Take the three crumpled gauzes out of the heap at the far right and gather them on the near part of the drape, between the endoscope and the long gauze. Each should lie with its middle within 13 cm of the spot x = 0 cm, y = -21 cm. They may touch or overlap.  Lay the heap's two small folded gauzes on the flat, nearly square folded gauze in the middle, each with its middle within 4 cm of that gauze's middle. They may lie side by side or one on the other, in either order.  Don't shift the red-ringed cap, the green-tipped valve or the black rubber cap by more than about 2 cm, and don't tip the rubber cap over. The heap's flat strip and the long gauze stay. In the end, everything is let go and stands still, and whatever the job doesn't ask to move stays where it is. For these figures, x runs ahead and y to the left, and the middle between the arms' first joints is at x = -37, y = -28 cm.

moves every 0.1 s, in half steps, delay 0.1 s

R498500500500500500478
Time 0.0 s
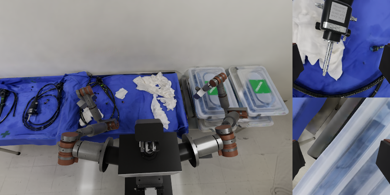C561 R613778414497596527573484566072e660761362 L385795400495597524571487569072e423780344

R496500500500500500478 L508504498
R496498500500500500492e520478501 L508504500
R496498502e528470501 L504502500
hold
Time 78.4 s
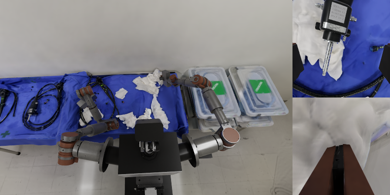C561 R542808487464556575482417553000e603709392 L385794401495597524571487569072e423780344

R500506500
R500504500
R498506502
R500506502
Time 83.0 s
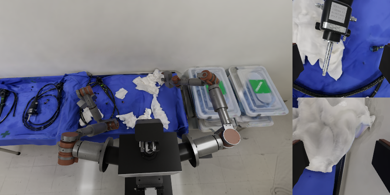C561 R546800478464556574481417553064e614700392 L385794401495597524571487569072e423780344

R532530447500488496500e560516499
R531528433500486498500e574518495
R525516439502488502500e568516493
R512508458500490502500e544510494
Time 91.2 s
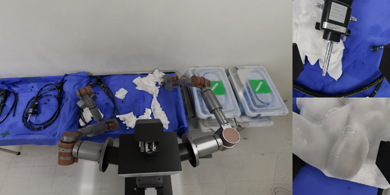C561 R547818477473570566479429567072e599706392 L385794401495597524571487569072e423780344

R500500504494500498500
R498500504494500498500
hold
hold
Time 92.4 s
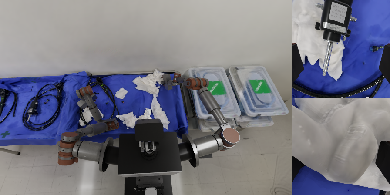C561 R547818478473572564479431569071e595705391 L385794401495597524571487569072e423780344

R498498502504498500500
R500498504504500502500
R498498504504500502500
hold
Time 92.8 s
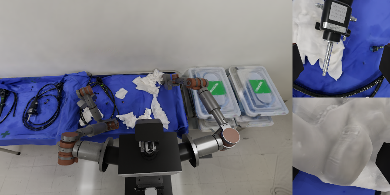C561 R547817479472570566479428567071e595705391 L385794401495597524571487569072e423780344

hold
hold
hold
hold
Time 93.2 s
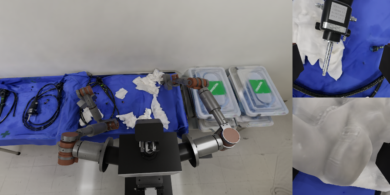C561 R546817479472570566479428567072e597706392 L385794401495597524571487569072e423780344

hold
R500498502504500502500
R500498502508500502500
R500496502508500502500
R498494500508502506500
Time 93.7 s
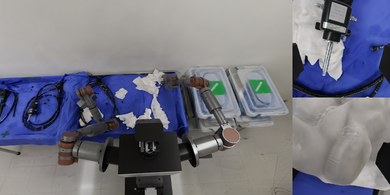C561 R547817479472567569479426563072e601708392 L385794401495597524571487569072e423780344

R498494500510502506500
R498494500508502506500
R498492502506502504500
R498492500506502504500
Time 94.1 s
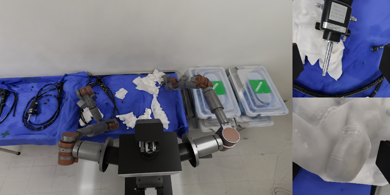C561 R547816479471562572480422559072e606711392 L385794401495597524571487569072e423780344

R498490500506502506500
R498492502504502506500
R498492504504502504500
R498490504506502504500
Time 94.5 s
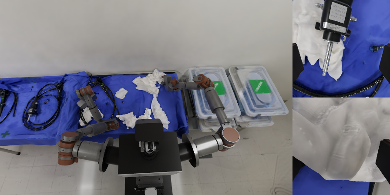C561 R547816478470560574481420557072e609713392 L385794401495597524571487569072e423780344

R498488502506502504500
R498488502506502504500
R496488502506502504500
R496488504504502506500
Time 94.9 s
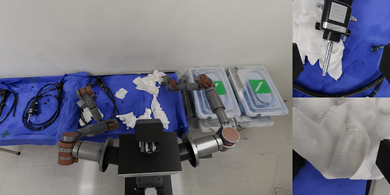C561 R547815478470557576482418554072e611714392 L385794401495597524571487569072e423780344

R496488504504502506500
R498490504
R496492504
R496490504
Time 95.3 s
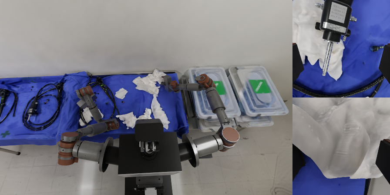C561 R547815478469556577483417554072e612715392 L385794401495597524571487569072e423780344

R496490504
R498494504
R498496502
hold
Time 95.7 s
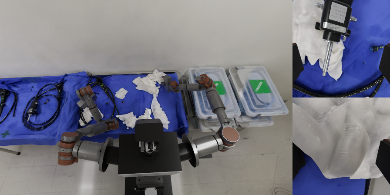C561 R547815478469556577484417554072e612715392 L385794401495597524571487569072e423780344

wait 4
R500496500
R500494500
R500494500502500500500
R498496500
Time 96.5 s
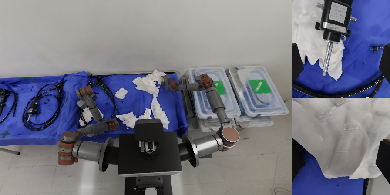C561 R547814478469555577484417553072e612714392 L385794401495597524571487569072e423780344

R500496500
R500496500502500500500
hold
R500498500
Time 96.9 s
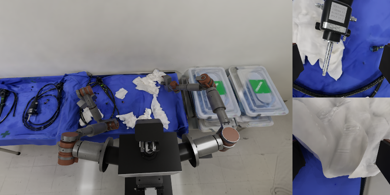C561 R546813477469554578484416552072e612714392 L385794401495597524571487569072e423780344

R500494500
R500494500
R500496500502500500500
R500494502
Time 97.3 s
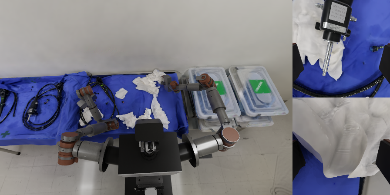C561 R546812477469554578484416552072e613714392 L385794401495597524571487569072e423780344

R500494502
R498494500502500502500
R498494500
hold
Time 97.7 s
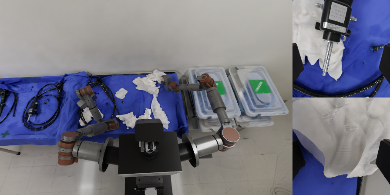C561 R546811477468553578485415551072e613714392 L385794401495597524571487569072e423780344

R500496502
R500494502
R500494500
R500494500502500500500
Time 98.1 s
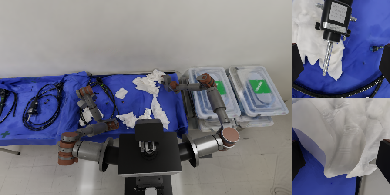C561 R546810477468553578485415551072e613713392 L385794401495597524571487569072e423780344

R500494502
R500494502
R500494502502500500500
R500494502
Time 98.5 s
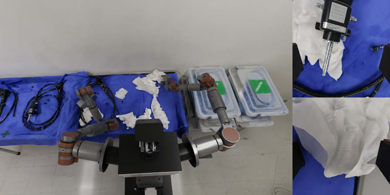C561 R545810477468552579485415550072e614713392 L385794401495597524571487569072e423780344

R500494500
hold
hold
hold
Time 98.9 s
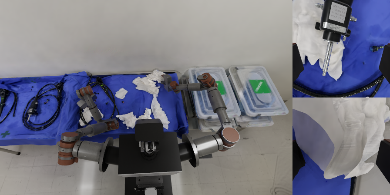C561 R546808477468552579485414550072e614713392 L385794401495597524571487569072e423780344

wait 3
R500498500
R500496502
R500496502
R500496500
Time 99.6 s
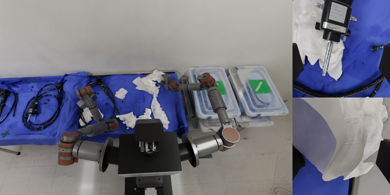C561 R546808478468551580486414550072e614712392 L385794401495597524571487569072e423780344

R498496500
R498496500
hold
R500496500
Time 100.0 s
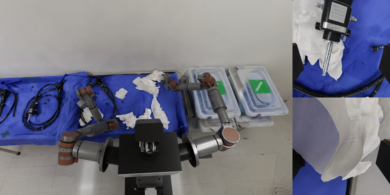C561 R546807478468551580486414549072e614712392 L385794401495597524571487569072e423780344

R500494500
R500494500
R500496500
hold
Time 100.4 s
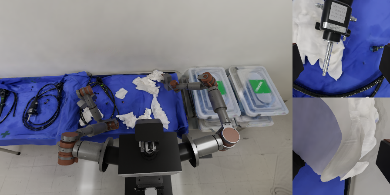C561 R545806478468551580486414549072e614711392 L385794401495597524571487569072e423780344

R500496502
R498496502
R498496500
R498496500
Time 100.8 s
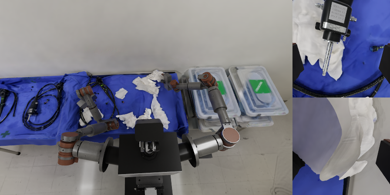C561 R545805478468551580486414549072e614710392 L385794401495597524571487569072e423780344

R500496502
hold
hold
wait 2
R500504496502500500486
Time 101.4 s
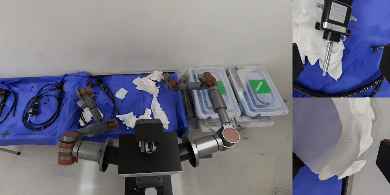C561 R545804478468551580486414549072e614710392 L385794401495597524571487569072e423780344

R502508494502500500486
R502508494500500500495
R502506496500500500484
R500508494500500500484
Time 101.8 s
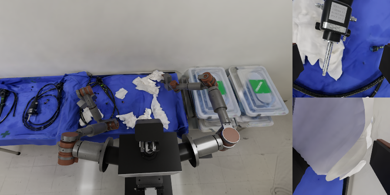C561 R545805478468550580486414548050e614711392 L385794401495597524571487569072e423780344

R500508494500502500494
R500508494498500500484
R500506496498500502485
R502506498500500500495
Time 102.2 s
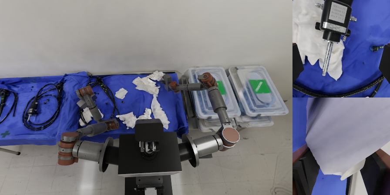C561 R546807477469551580486414549032e614712392 L385794401495597524571487569072e423780344

R502506496
R500504496
R500504496500500502484
R500504498500500502484
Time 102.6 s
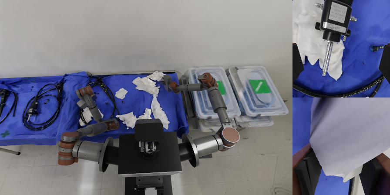C561 R546807476468550580486414548024e615713392 L385794401495597524571487569072e423780344

R500504498500500500493
R502504498500500500495
R500504496
R500506496
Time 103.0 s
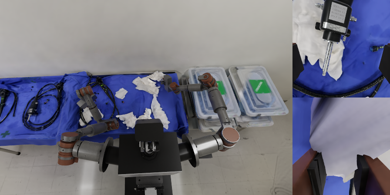C561 R546808476468550581486413548021e615713392 L385794401495597524571487569072e423780344

R502504498500502500506
R500502500500500500490
hold
R500500500500500500482
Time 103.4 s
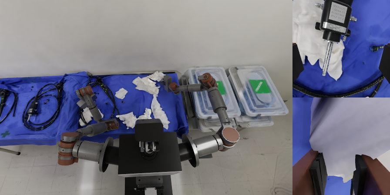C561 R546808476468550581487413548018e615714392 L385794401495597524571487569072e423780344

R502500498500500500482
R500500498500500500484
R500502500500500500484
R500500500500500500484
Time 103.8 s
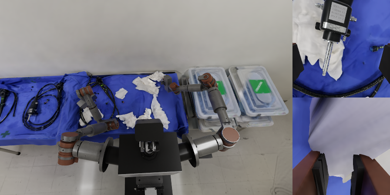C561 R546808476468550581487413548016e615714392 L385794401495597524571487569072e423780344

R502496496
R502492494
R500494496
hold
hold
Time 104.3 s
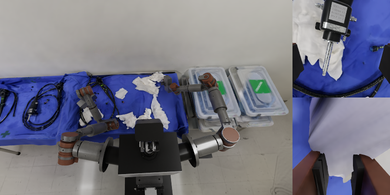C561 R546809474468551580486414549016e616713392 L385794401495597524571487569072e423780344

hold
R502488494
R503476486
R505460480
R505450476
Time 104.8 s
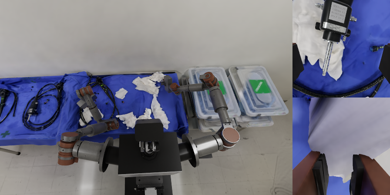C561 R546804471468551580486414549016e618708392 L385794401495597524571487569072e423780344

R501434468
R498424460
R497454478
R500486496
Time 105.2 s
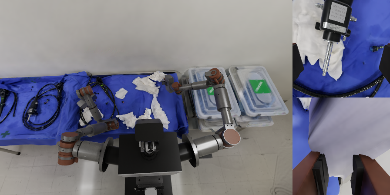C561 R546791464467550580486414549016e621699392 L385794401495597524571487569072e423780344

hold
hold
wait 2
R471508473498496498490e484504501
R400530399496484498490e446520506
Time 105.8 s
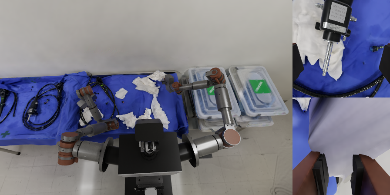C561 R546792463469551580485414549016e617699392 L385794401495597524571487569072e423780344

R332548310492470498490e406540504
R304550239488460499490e380552497
R323534218488458501490e376556488
R369514254492464504490e395548481
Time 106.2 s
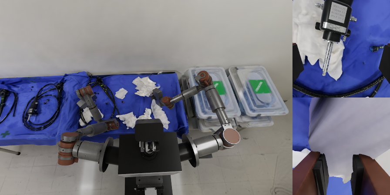C561 R509801414450556566472417549016e600706391 L385794401495597524571487569072e423780344

R423502336494476504490e433532485
R471500433496490502490e474514493
R493500486
R498500500
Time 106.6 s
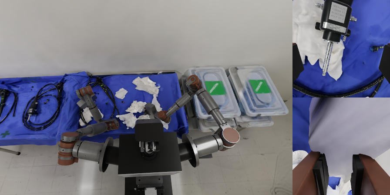C561 R499801393442557558468418548016e589712389 L385794401495597524571487569072e423780344

hold
hold
R500512498
R500524498
R502528498
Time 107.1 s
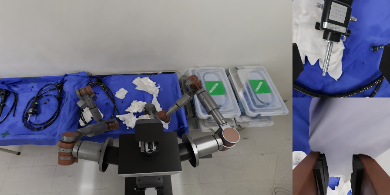C561 R499803393442556559469418548016e589714389 L385794401495597524571487569072e423780344

R502528498
R500520500
R500520500
R500526500
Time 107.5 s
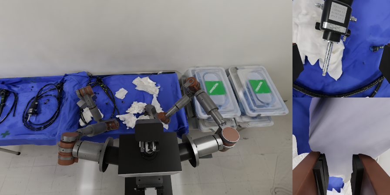C561 R499808394442556559469418548016e589718389 L385794401495597524571487569072e423780344

R500530498e508534498
R500518498e510526498
R502510500
R500510500
